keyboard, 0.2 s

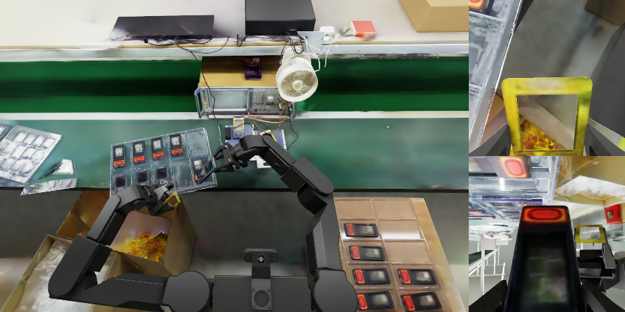R -103 960 612, -85 48 -21, 24 0 -97, 53. L -280 1016 476, 48 84 25, 46 0 -89, 53. Camera 1860, -2 83 56, 100 3 0

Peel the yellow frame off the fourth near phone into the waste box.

R> x11 L> a15 f10 s17 k1 q1 j3 x3
